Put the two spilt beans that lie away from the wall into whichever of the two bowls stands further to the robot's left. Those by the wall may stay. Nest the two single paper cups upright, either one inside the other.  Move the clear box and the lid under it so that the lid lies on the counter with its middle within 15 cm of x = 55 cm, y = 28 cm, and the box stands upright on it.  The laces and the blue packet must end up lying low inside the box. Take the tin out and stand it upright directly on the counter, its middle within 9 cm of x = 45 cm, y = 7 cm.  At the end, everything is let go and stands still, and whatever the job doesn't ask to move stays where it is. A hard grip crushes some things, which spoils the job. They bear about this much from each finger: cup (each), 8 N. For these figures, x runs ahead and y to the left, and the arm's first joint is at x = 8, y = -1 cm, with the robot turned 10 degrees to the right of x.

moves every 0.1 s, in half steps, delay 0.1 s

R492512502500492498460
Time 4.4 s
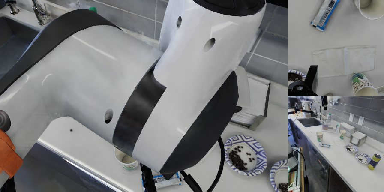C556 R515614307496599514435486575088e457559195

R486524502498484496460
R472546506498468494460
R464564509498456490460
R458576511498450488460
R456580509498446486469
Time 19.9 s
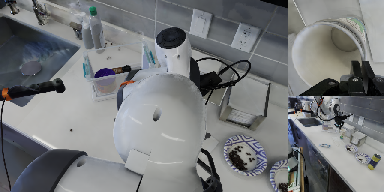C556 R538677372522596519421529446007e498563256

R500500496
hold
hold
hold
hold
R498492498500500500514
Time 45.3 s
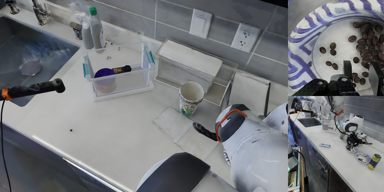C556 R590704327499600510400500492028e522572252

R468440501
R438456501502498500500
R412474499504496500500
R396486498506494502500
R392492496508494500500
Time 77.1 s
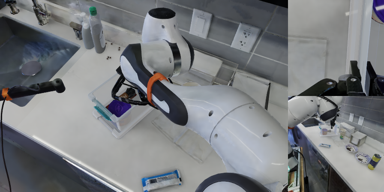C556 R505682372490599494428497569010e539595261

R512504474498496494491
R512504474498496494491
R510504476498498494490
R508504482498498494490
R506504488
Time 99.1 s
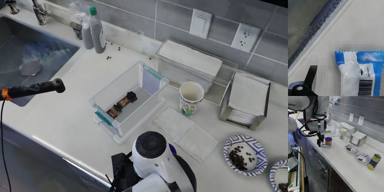C556 R506711303500600501483499598088e539576214

R500500494498494500460
R498500496500494502460
R498500496500494502460
R498500498500496502460
R496500498500496502460
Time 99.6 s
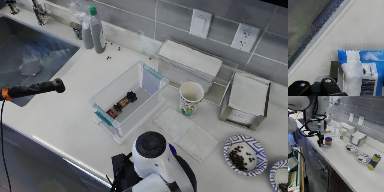C556 R507711303501600500482500598045e539576214

R496500498500496502460
R496494498500496502464
R496490498500498502464
R496446498500500502464
R496402498
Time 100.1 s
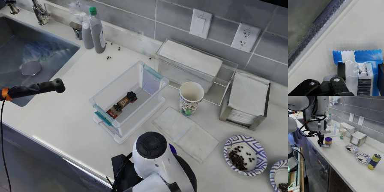C556 R507711303500600500480500598036e539576212

R496368500
R496356502
R490372514500496502490
R484390528498492504490
R477404564498484504490e521510532
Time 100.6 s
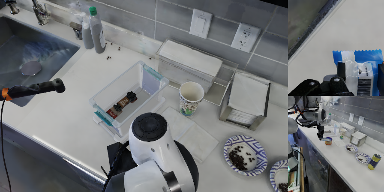C556 R507689304502600501479500598036e535575199

R472408594496478502490e519496580
R470422609494478502490
R468434613492480500490
R472448608492482498490
R480466606492480496490
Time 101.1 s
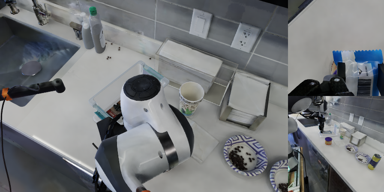C556 R501674318500600501466499594036e538577208

R484474606490476494490
R486480608490474494490
R486482610490474492490
R484484612492476492490
R484486610492476492490
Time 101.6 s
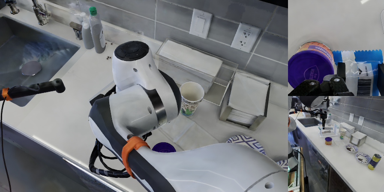C556 R497672335501600498451502587036e537575228

R484486610492476492490
R484484610492478492490
R482482608494478492490
R482482608494476494490
R480484608494476494490
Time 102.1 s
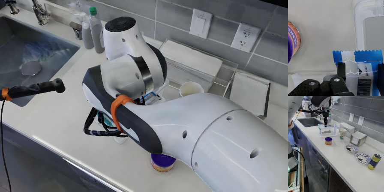C556 R493672354504600496438506578036e532577247

R482488606494476494490
R481502590494480496490
R485516574494486498490
R491548550496492500490
R495572534
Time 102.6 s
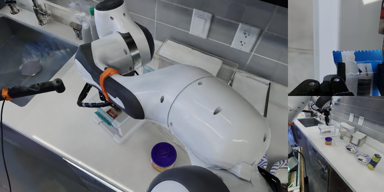C556 R490673368507600494428509569036e526582262

R496586524
R492594520
R490596520
R488590518
R486568516
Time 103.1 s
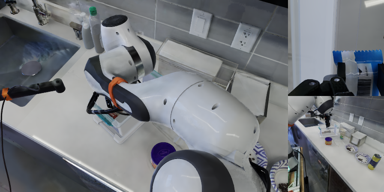C556 R491689370507599492426510567036e528589268

R484558514
R486548512
R488542512
R490540510
R490536510
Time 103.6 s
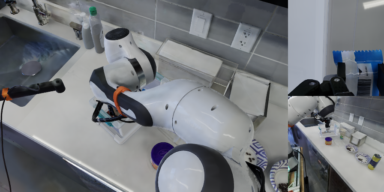C556 R490699371506600492426510567036e530594271

R490532510
R490528510
R490526510
R490524510
R490524510
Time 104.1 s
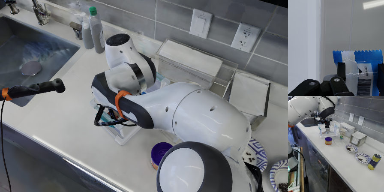C556 R490704371506600492426510567036e530597272

R490518510
R490512510
R490508510
R492506512
R492504510
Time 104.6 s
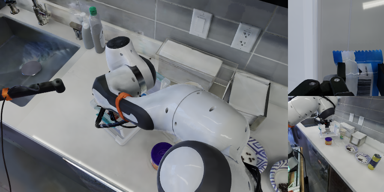C556 R490706371506600492426509567036e530598272

R496500508
R500498506
R504498504
R504498500
R504498500
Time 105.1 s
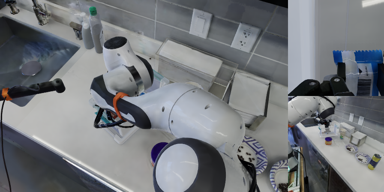C556 R488707372507600493427509568036e529598274

R504496498
R504496498
R502496498
R502496498
R500498496
R500498496
R500500496
R498500496
R498500496
R498500496498500500514
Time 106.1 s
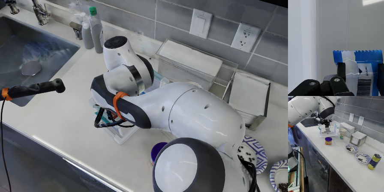C556 R489706373507600494428510568036e529598274

R498500496498500500507
R500492496498500500507
R500482496
R500440494
R500398494
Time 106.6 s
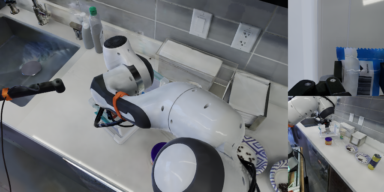C556 R489705373507600494428510568042e528596273

R502362492
R508344492
R512344486500498502500
R514350482502498504500
R517360462508498512500
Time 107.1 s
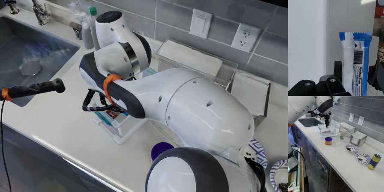C556 R488682372507600494428509569042e527587267

R521366446512498518500
R521408448510498514500
R521450460506496508500
R514482480502496504500
R504496492
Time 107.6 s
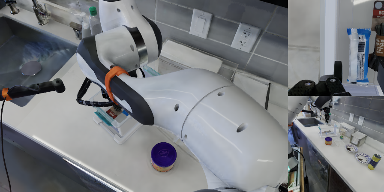C556 R490663366502600499428502569042e529579255

R502492500
R504488504504498504500
R506488506504500504500
R506490504
R504494500
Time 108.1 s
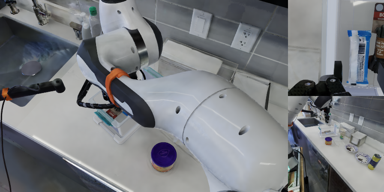C556 R490662365501600500427501568042e530579254

hold
hold
hold
hold
hold
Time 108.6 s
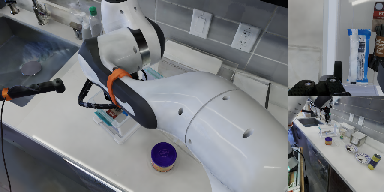C556 R490662365500600500427500568042e530579253

hold
hold
hold
hold
hold
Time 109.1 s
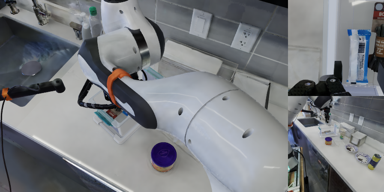C556 R490662365500600500427500568042e530579253

hold
hold
hold
hold
hold
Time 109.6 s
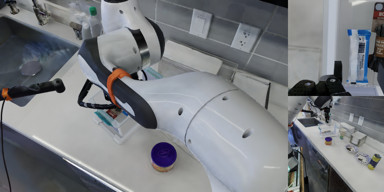C556 R490662365500600500427500568042e530579253

hold
hold
hold
hold
hold
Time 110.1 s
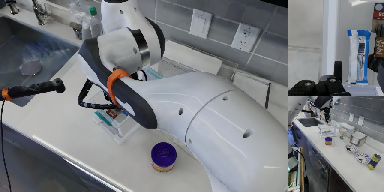C556 R490662365500600500427500568042e530579253

done
